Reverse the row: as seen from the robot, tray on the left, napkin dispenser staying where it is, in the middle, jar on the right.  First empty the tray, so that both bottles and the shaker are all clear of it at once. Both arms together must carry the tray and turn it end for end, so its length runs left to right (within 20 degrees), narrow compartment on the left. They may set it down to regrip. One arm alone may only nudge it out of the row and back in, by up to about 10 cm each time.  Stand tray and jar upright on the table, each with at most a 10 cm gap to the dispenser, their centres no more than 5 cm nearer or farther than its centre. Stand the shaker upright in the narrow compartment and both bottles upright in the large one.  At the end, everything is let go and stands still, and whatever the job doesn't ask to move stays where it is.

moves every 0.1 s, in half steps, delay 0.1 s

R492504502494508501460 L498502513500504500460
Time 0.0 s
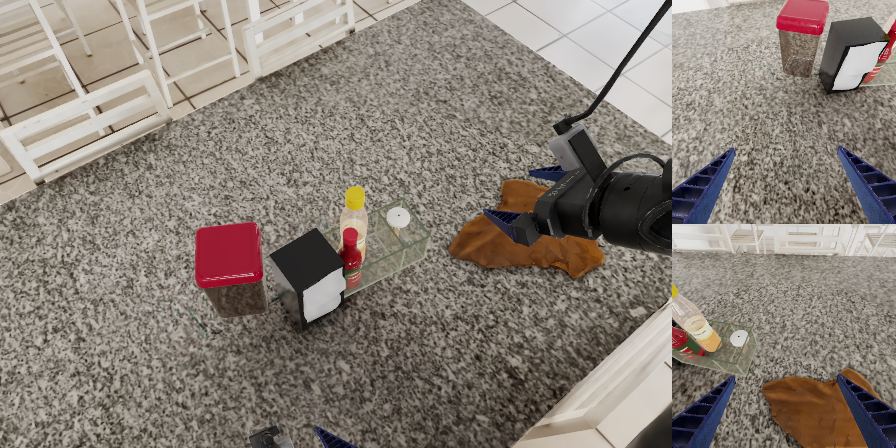C557 R563647361446555563575499566104e638607264 L483652274464560572590502543104e537587170

R482508505489516502460 L497502527500510500460
R465508506483524508460e442524512 L494502549498518499460
R458512509478530507472e435526522 L493502562497522501465
R454512508478528507485 L495496573499524502478
R454510508478528507495 L502496573499526502491
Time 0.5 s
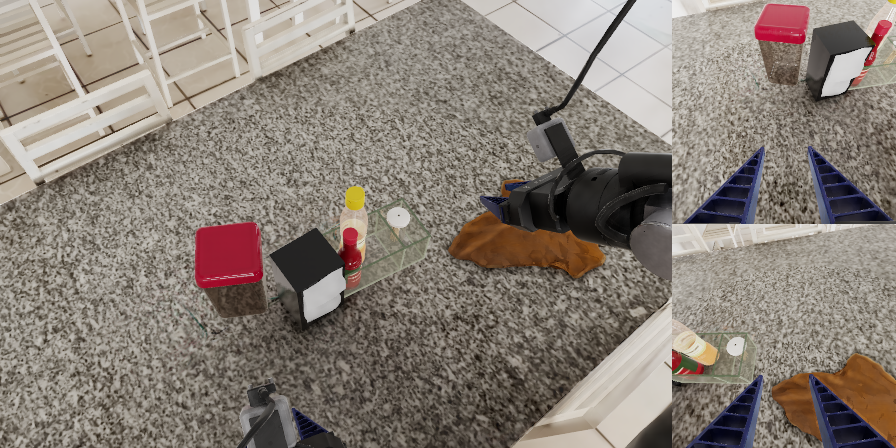C557 R558650362457563565587510549046e627612267 L483652285474561575595502531041e524594173

R471508505488518504500e485512545 L503496547500518500500
R468504505488516504500e483510544 L505496547500516500500
R470512506482524502500 L511496560497522501500
R468504505488516504500 L509492549499516502500
R469508504487516506500e476504544 L510494547499516502500
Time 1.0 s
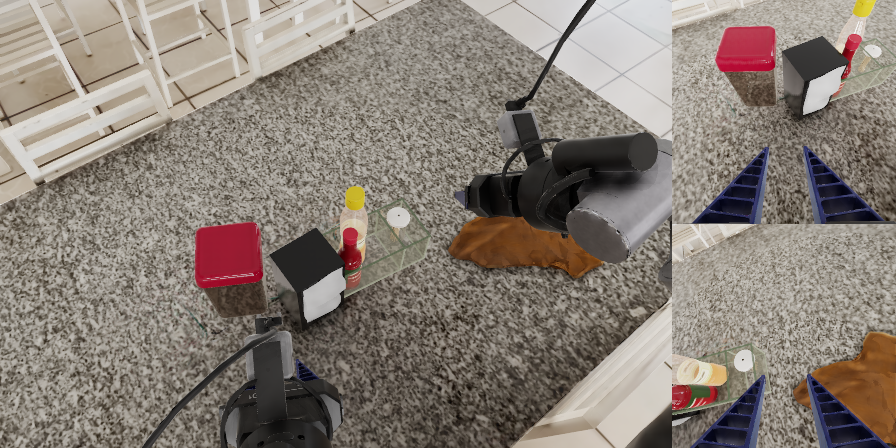C557 R550653364467571563594519527044e616615277 L485651300488561578599502513036e507601182

R468514505481526507500e471504560 L518496557498522499500
R472506506489516502500 L510492547500516500500
R473508504487518501500 L514494545499516502500
R469514504481526504500e461496553 L525494557497522501500
R471506505488518504500e478494552 L515492546499516502500
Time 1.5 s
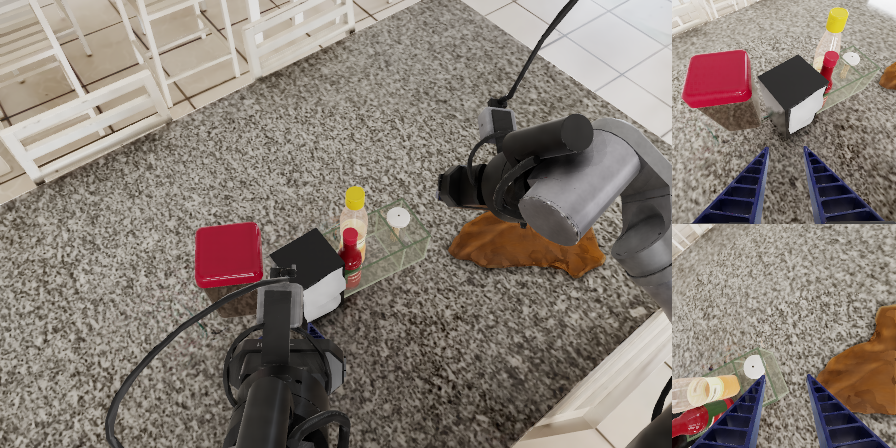C557 R544656365477578558597526504044e609616287 L489649312501562578600501497036e495604193

R491502503e504496534 L502498516e477498516
R484508502490512501500 L513500528498512499500
R484508502492512502500e485494531 L513498528498512499500e475500531
R475508502488516504500e474490536 L514494540499516502500
R486510503490512501500 L513500528498512499500
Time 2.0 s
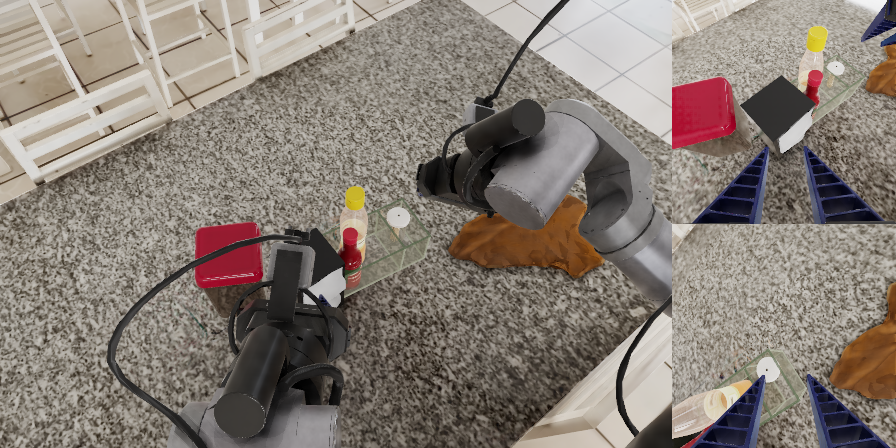C557 R539658365482582553596528490044e604614297 L493648321510563577599501486036e487605202

R475508502487518506500 L516496541500516500500
R486510500489516502500e488490533 L512502525499512502500e482498531
R478510500488518504500e484486542 L515498536499514502500
R488510504492512502500 L514502523498510499500
R482512498489514502500 L514500530500512500500
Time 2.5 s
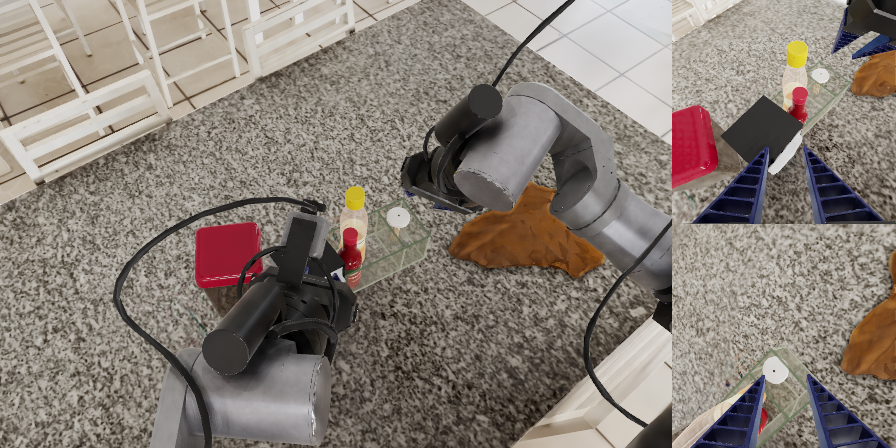C557 R535660366487587547592529473044e599611304 L497647329520563575597501474036e482604212

R481516497486520503500e478484531 L521506533497516501500
R478514497486518503500e484482540 L519502536499516502500
R492508505493510500500 L512502522500510500500
R493508500494510501500 L509504515498508499500
R492510497492510502500 L511504517498508499500
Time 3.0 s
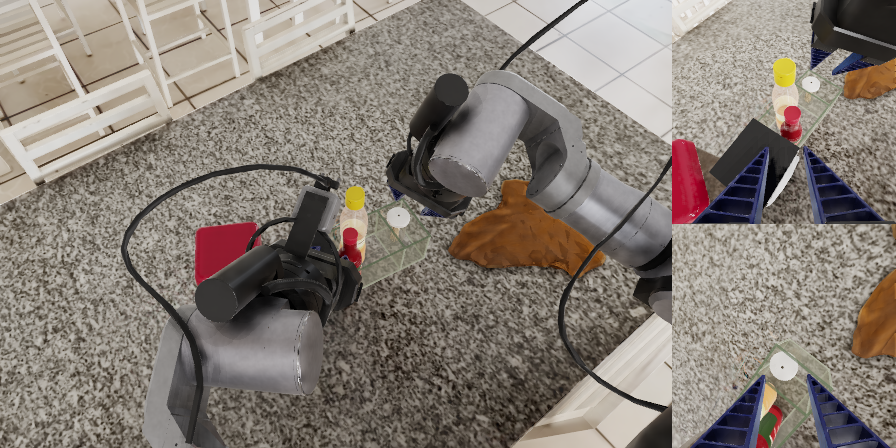C557 R531664365490591540587527458044e594608310 L501648336528564572593501463036e478603221

R489508495492510502500e501486532 L511504517500508500500
R489506498493508503500e508484539 L508504513500506500500
R498506503498504499500 L508504510500506500500
R496506499497506501500 L508502510
R494506498496506502500e502488523 L508504510498506499500
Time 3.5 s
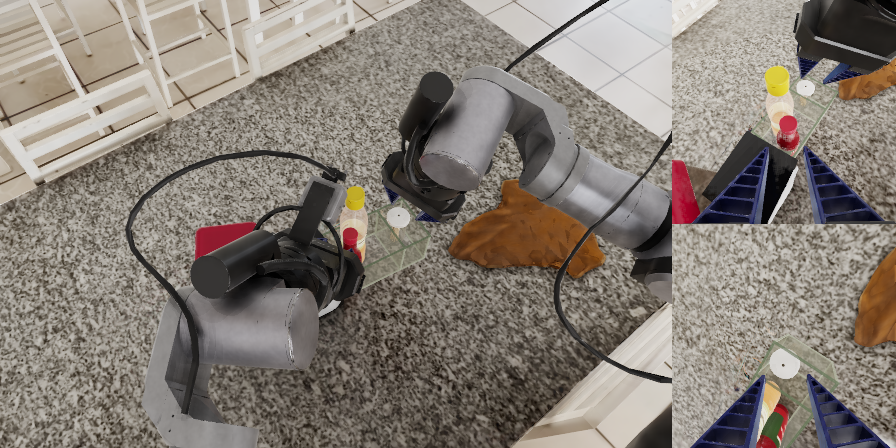C557 R529666365492593535583526450044e594606315 L503649339532564570591501458036e477602226

R489506498494506501500e504484531 L510502511498506499500
R499502504 L503502507
L503502502
hold
hold
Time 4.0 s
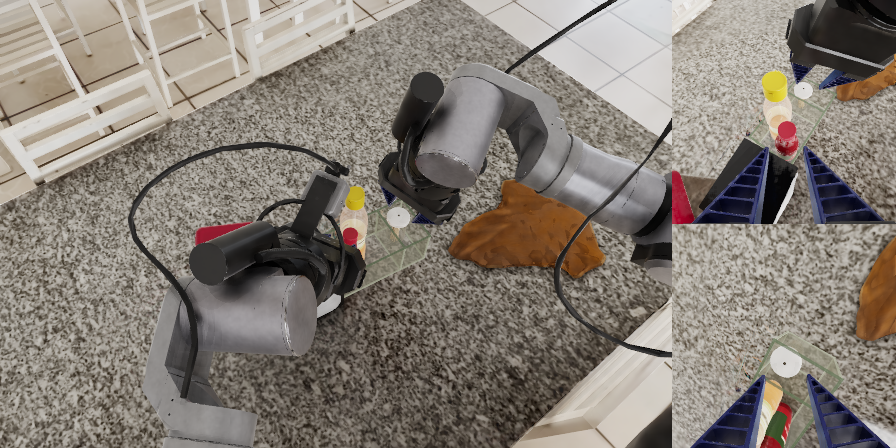C557 R528667364493594533581525447044e594604318 L504649340534564569589500455036e477602228

hold
R497512501
R497524501
R496530499
R495530497e508492517
R491524499e504486524
R491514511
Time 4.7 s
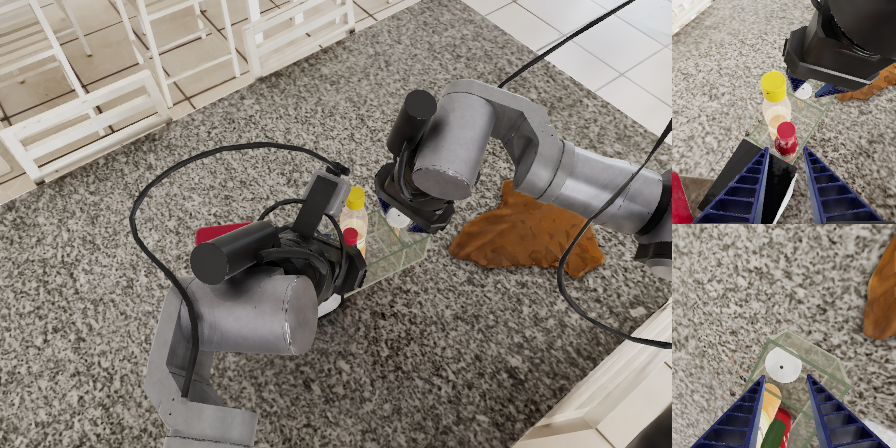C557 R527673364492594533581525447044e594603319 L504649340534564568589500455036e477602228

R491510503
R496510499
R497510498e506492513 L510516518
R498510499e508490517 L520532535
R503504502502500501486 L520534535
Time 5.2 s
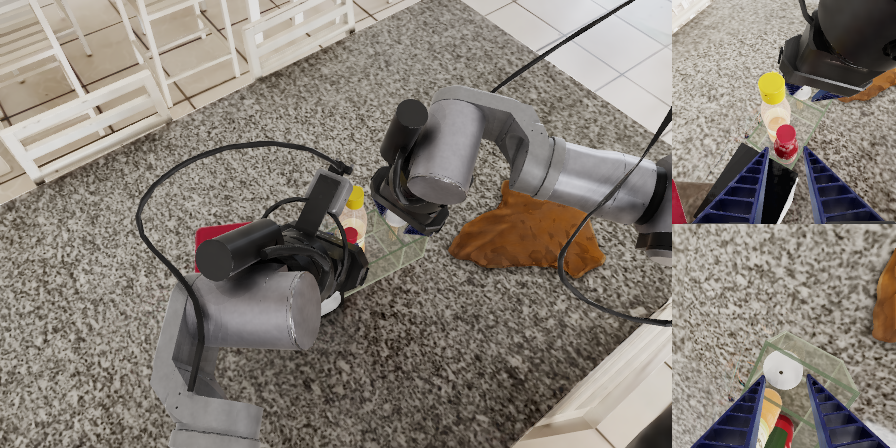C557 R526675365493594533581525447044e593601322 L505651343534564568589500455036e478603230

R504502498500500500486 L513528528
R506502499500500500492 L505514515500500500473
R506502499500500500494 L501504506500500500473
R507492497500500500494e511492517 L499500502502500501485
R505482496500500500494e510488521 L499498502502500501489
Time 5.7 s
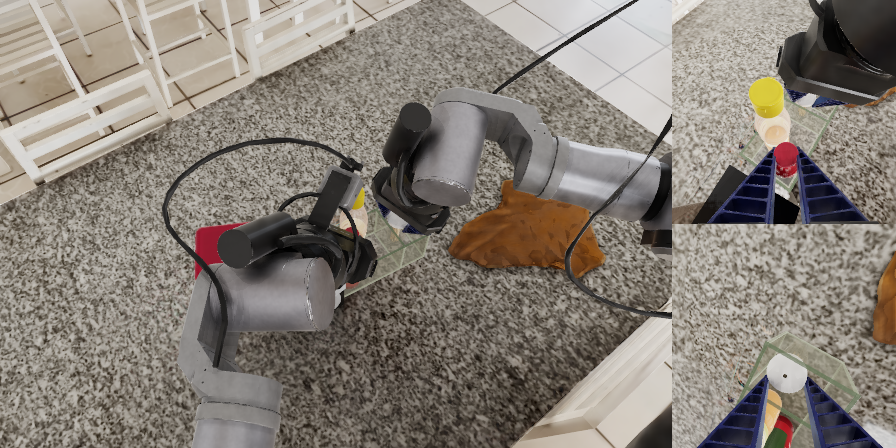C557 R526675365492594533580526446037e595601323 L508656347535564568589500455021e481604235

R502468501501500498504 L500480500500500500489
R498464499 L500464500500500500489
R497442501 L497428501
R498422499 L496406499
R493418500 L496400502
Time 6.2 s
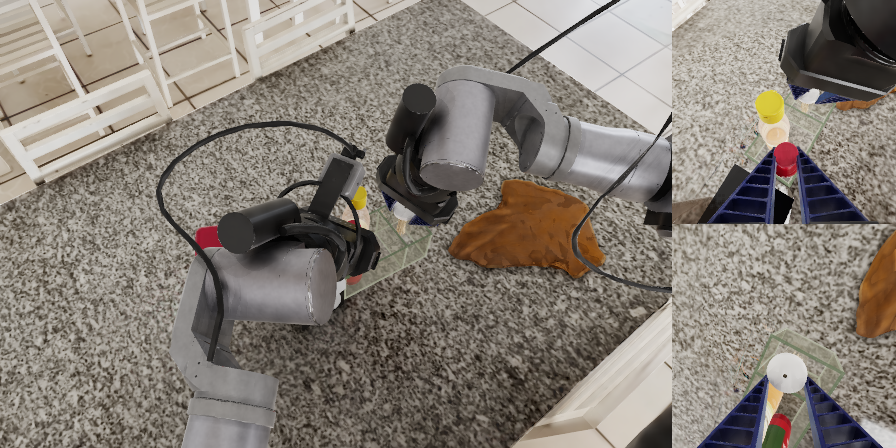C557 R528666364494594533581524446037e596598327 L508647346535565567589499455021e479603236

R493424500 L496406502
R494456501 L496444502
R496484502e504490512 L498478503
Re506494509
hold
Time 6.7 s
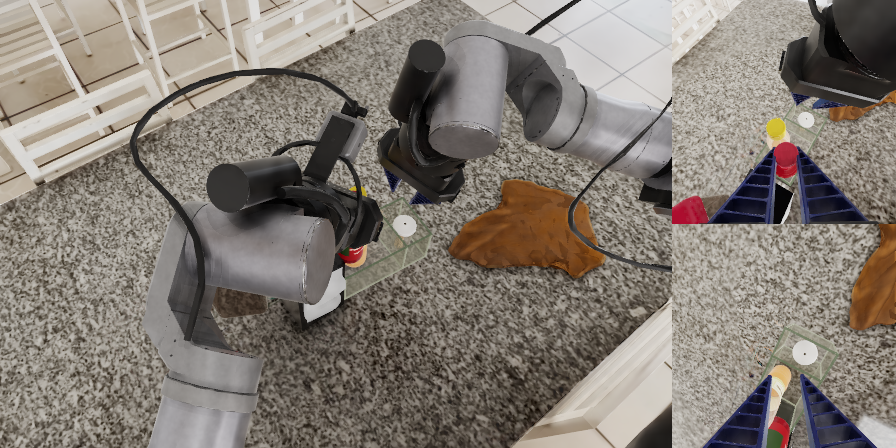C557 R527654364493594533580525446031e596595331 L508633347535564568589500455021e475599237

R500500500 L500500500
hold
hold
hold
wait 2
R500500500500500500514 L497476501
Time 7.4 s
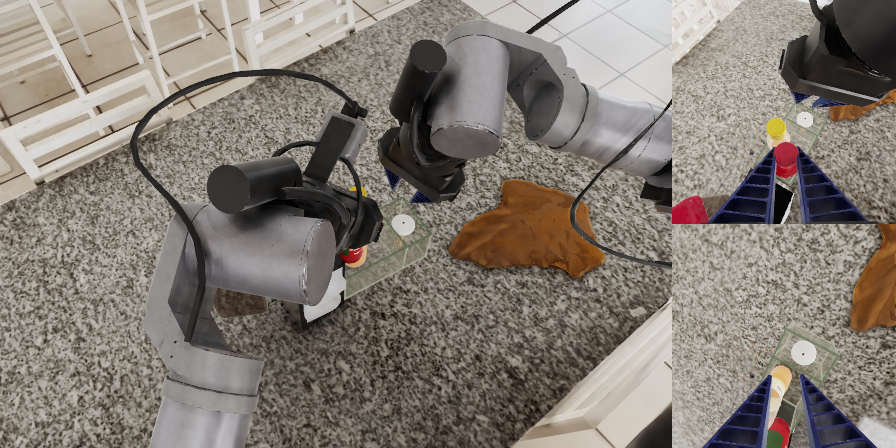C557 R527654364493594533580525446031e596595331 L508633347535564568589500455021e475599237

L496454499500498500490
R500500500500500500494 L492432505
R500500500500500500487 L492426505500498500490
R500500500500500500492e503486514 L488422507502496501490
Re503484517 L494452506
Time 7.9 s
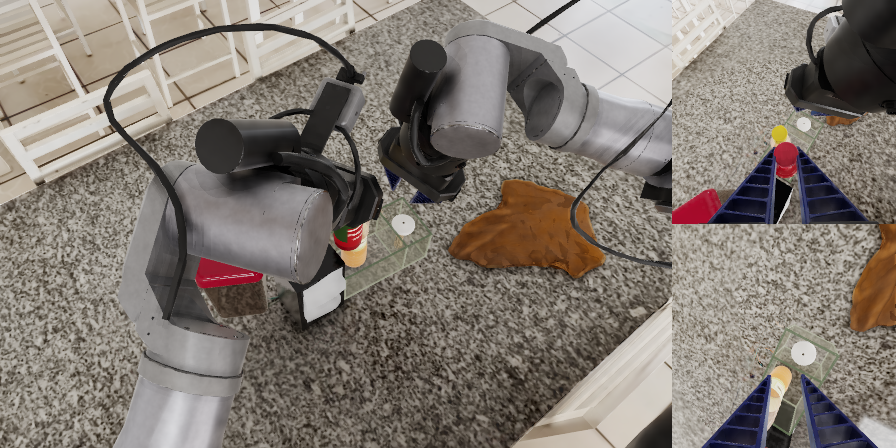C557 R527654364493594533580525446031e596595331 L507620346533565568590499457021e472595240

L491454506
L487440506498496499490
L482422512502494501490
L491452506
Re503484517 L481458514502496501490
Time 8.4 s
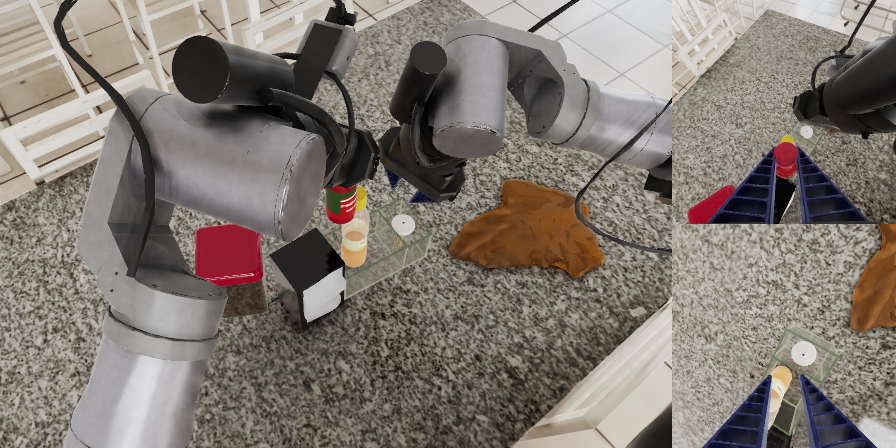C557 R527654364493594533580525446031e597593333 L504606348531565570591500459021e468589246

Re503482517 L470452521500492500490
R502500504 L458478532503490499490
L455522535500490500490
L463556531498490499490
L476564525498492499490
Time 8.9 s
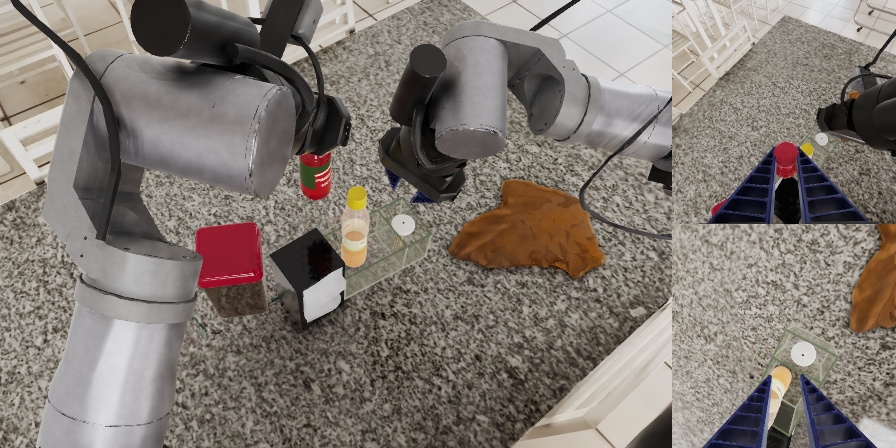C557 R527654364493594533580525446031e598592335 L496603355526564572594501466021e468586249

Re502484516 L478570519497494498490
Re502482516 L488542511
L489544510498496499490
L486556517501496498490
L483576515498494499490
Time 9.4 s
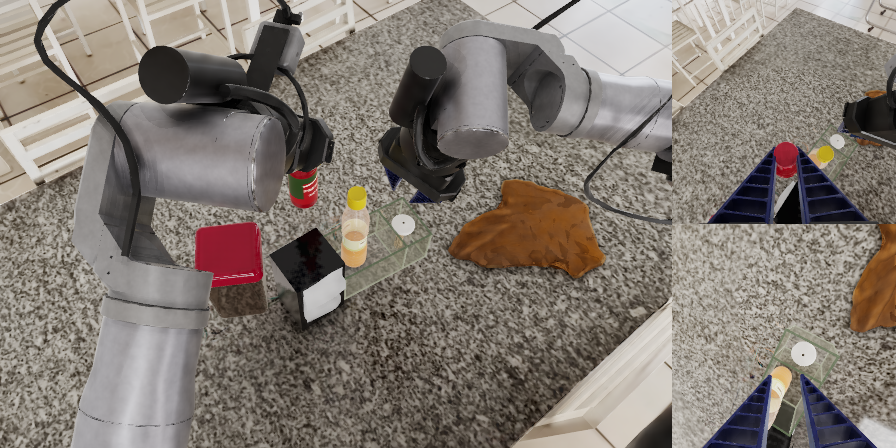C557 R527654364493594533580525446031e598590336 L491614359523564573595501469021e470590248

L489548510
L495546508498496499490
Re501484513 L490556515
Re500482514 L487576513498496499490
L490548508
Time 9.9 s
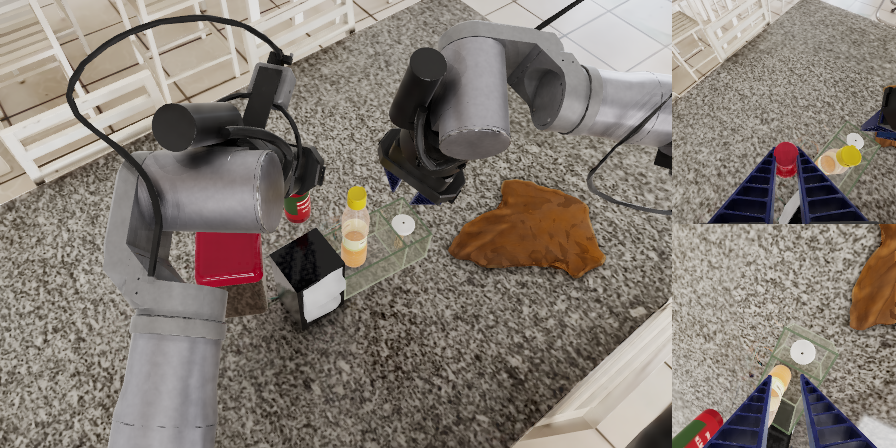C557 R527654364493594533580525446031e598589338 L488631363520564574596500473021e475595248

L494548506498496499490
L491558513500494500490
L491578511498494499490
L494548506
R500502500498502499514 L495546504498496499490
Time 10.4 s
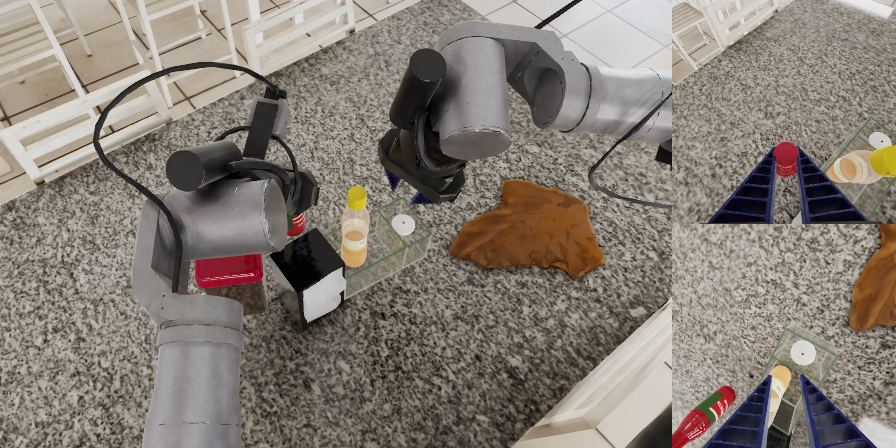C557 R527654364493594533580525446031e598588338 L485644365517564575597501477021e479598249

R500504500497502498514e496486509 L495556508
R501510498494502498508e496486509 L498556503
R506512502494502498500 L498538499
R508516498491504496500 L502516501
R507516497491504496500 L504508501
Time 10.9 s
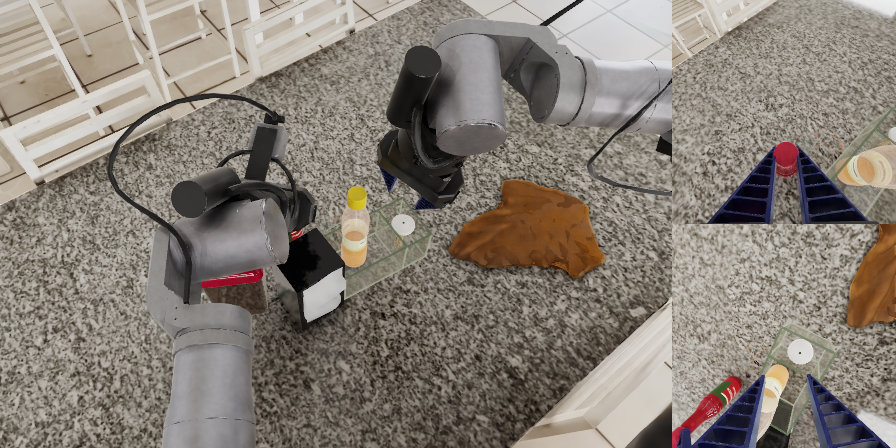C557 R528656363494596529580521444044e598586339 L484655366516564575598500479021e482600250

R501518496488504497500 L504502501498498499516
R502522494488504497500 L504500501498498499516
R502522497488504497500 L504486498500500500512
R503522495488504497500 L502476494
R501516498489504498500 L497468491
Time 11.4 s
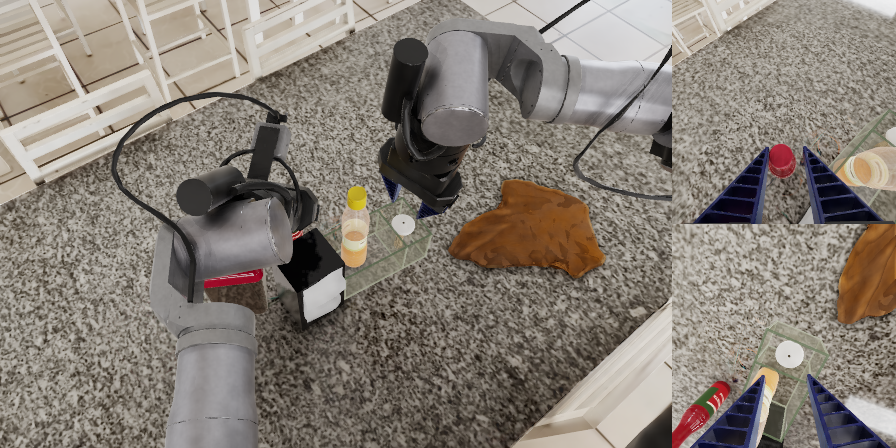C557 R529661362498598520579514440044e595586339 L484655366516564575598500479035e482600250

R499510497494502498500 L497470491
R498506499496502499500 L497476493
R498506496 L496482495
R498506499 L494486494
R497504498496500499500 L496486495
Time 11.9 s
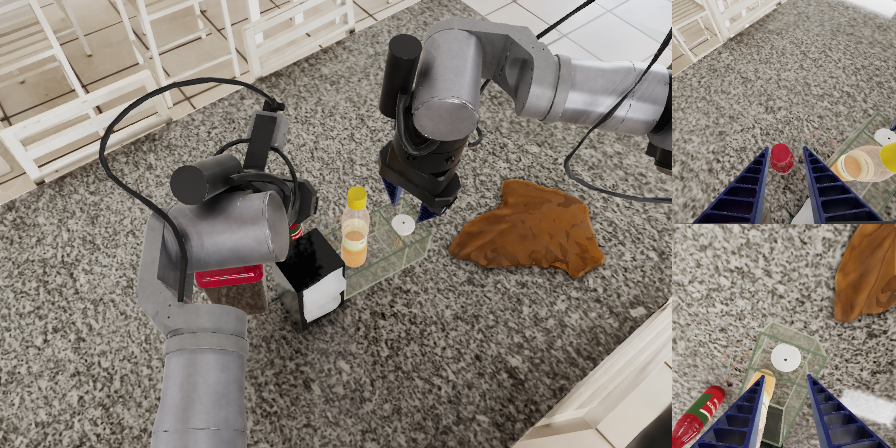C557 R529664362500599515578509438044e593586338 L484648364516564575598500479036e480599248

R499504497 L496488495
R498502499 L496488495
R498504496 L496490495
R498504496498502499500 L497492498
R499504497 L497496498
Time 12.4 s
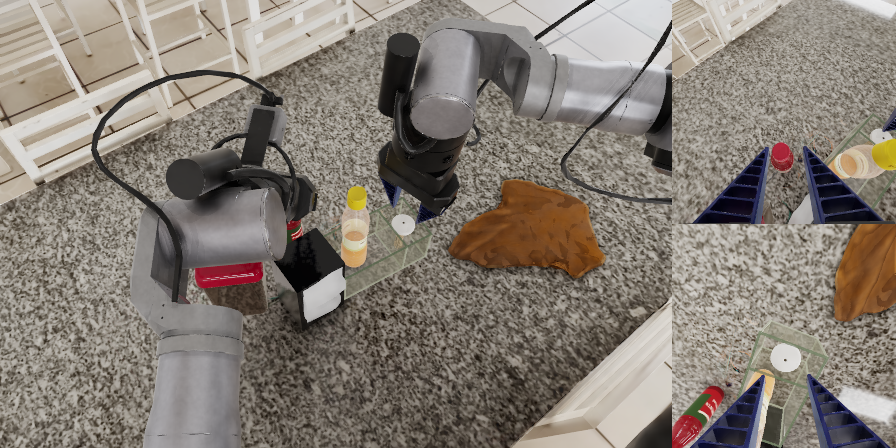C557 R529664362500599513578508438044e593586338 L484645363516564575598500479036e479599247

L497498498
L496500499
L496502499
L496502499
L497500498
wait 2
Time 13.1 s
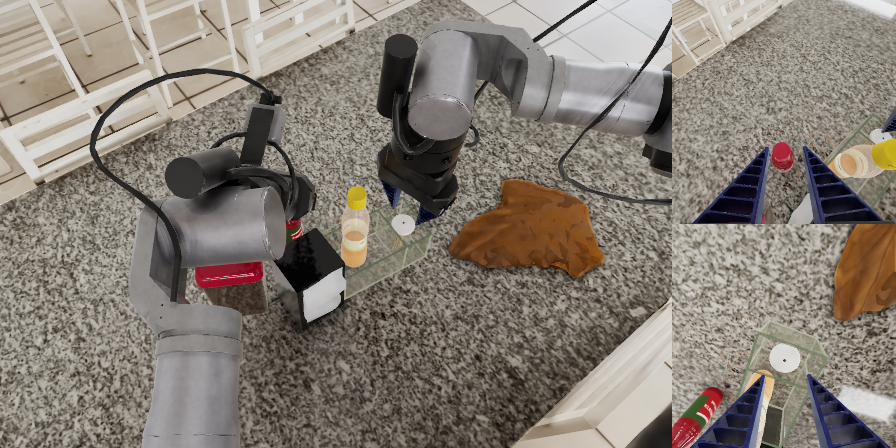C557 R529665362501599513577507437044e592586338 L484645363516564575598500479036e479599247

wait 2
R499512502
R497526501
R499530502
R503528502
R505524503
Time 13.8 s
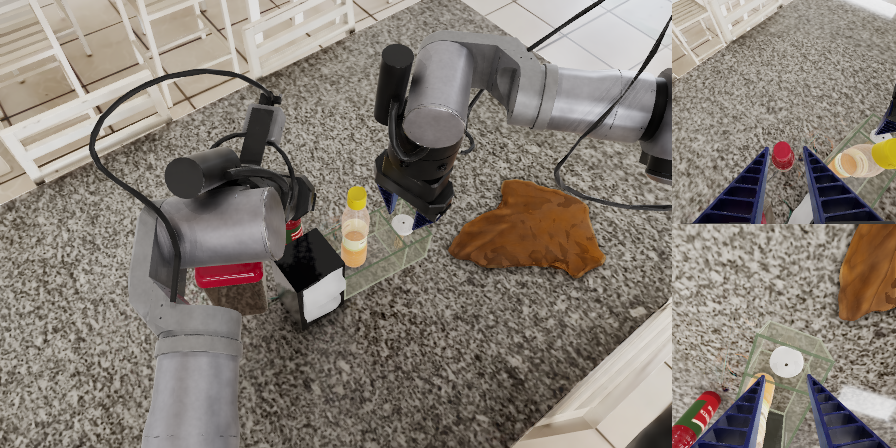C557 R528669362500599512577508437044e591587336 L484645363516564575598500480036e479599247

R503524502
R501524503
R503524502
R503516502500500500486
R502510501500500500486
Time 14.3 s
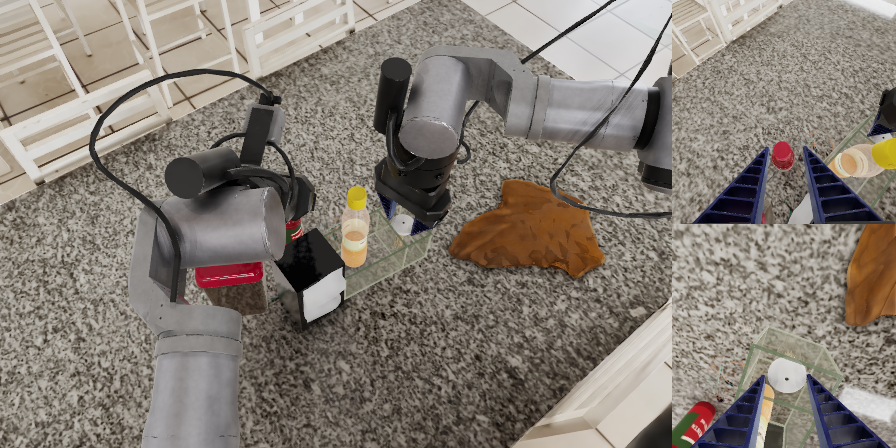C557 R529674363500599512577507437041e589588335 L484645363516564575598500480036e478599247

R500504500500498500491
R501502498500498500493
R503492499500500500493
R503482499500500500493
R502472504
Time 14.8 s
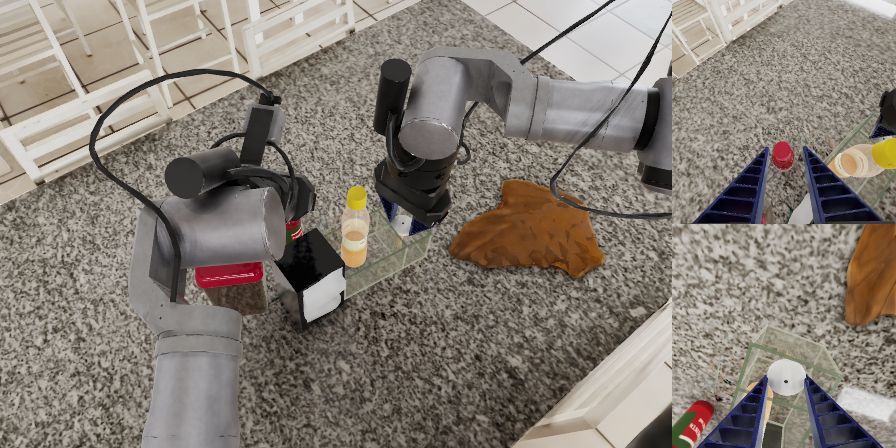C557 R529674362500599512578507437037e590588335 L484645363516564575598500480036e478599247

R501464503
R499442504
R499424504
R497420505
R498424503
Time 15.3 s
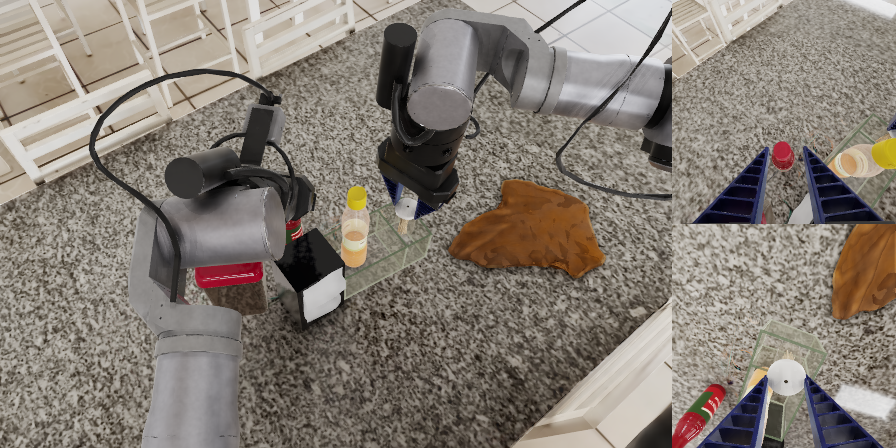C557 R529662362501599512577507437037e592585338 L484645363516564575598500480036e478599247

R499456504
R498486506
R503500502
R503502502
R503500502
R503500502
hold
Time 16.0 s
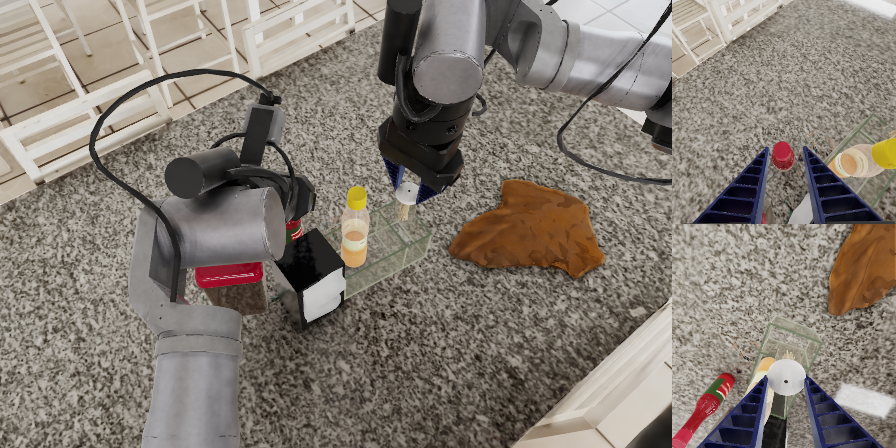C557 R528653362500599512578507437037e593582341 L484645363516564575598500480036e478599247

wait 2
R509498489500492500490
R517496478500482500490
R526494460500470500504
R529492448500462500500
R529494438500460500490e542494513
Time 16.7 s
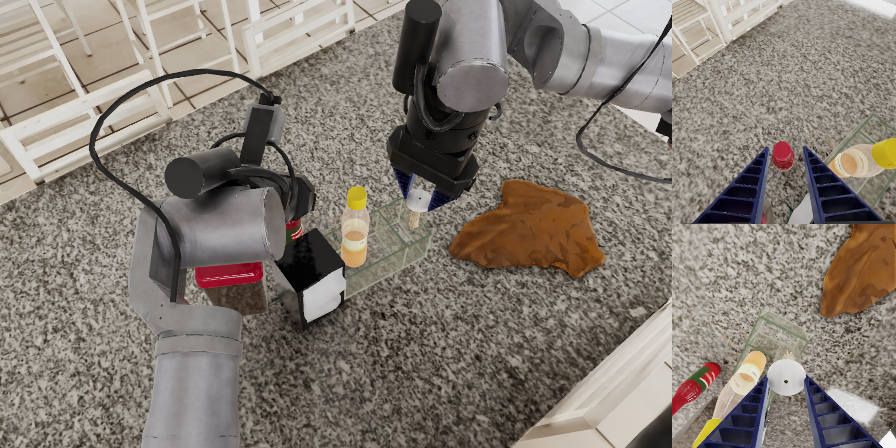C557 R533652357498599512586507450037e598583342 L484645363516564575598500480036e478599247

R525498433500462500490e536490511
R516498458501476498504
R513502454500476500500
R518504440500470500490
R516504446500474500490
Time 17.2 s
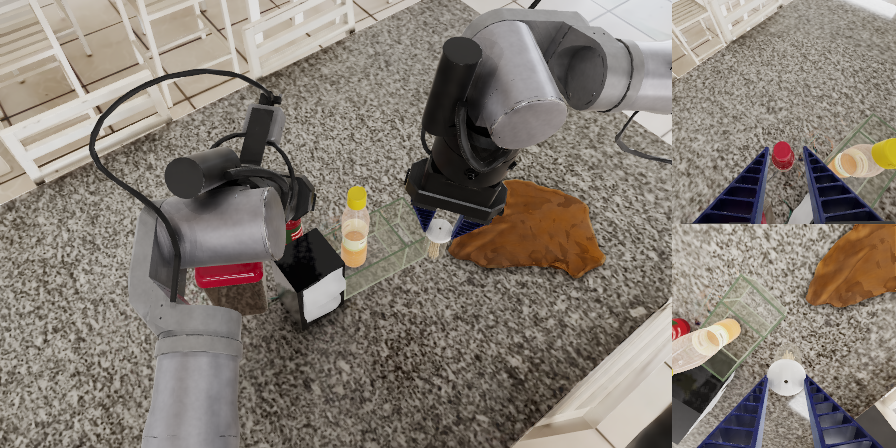C557 R538651343495599511597507476037e605582343 L484645363516564575598500480036e479599247

R511506447500476500504e507488507
R513508439500472500500e505486508
R511508443502472501490
R508510443502472501490
R507514435500470500504
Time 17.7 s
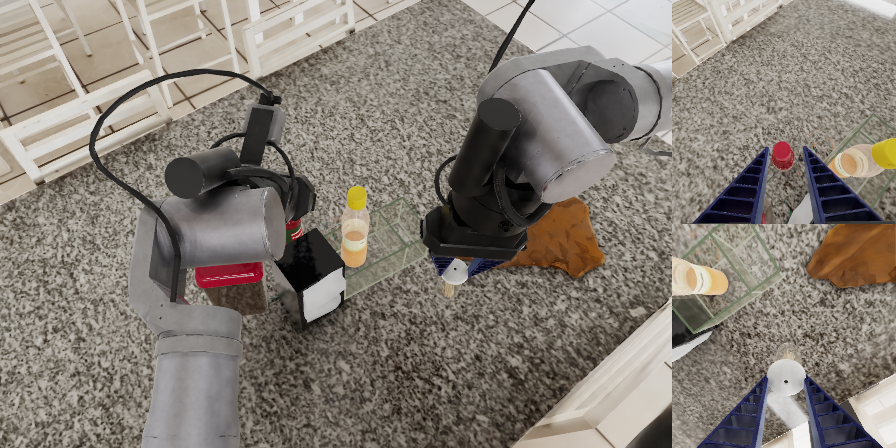C557 R541653328493599510600507499037e607582343 L484645363516564575598500480036e478599247

R504512438498474499500
R503516440500472500490e482500498
R502520435500468500490e478502497
R500516445500474500504
R498520448500472500500
